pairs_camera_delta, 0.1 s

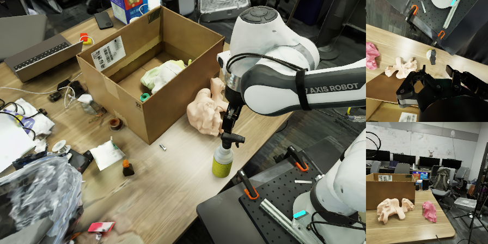R 141 0 797, 0 59 80, -43 72 -54, 65. Camera 952, 0 -59 -81

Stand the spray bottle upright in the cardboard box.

position x=+0 y=+8 z=+11 rotation rx=+0.2 ry=-0.1 rz=+0.1 grip=-1
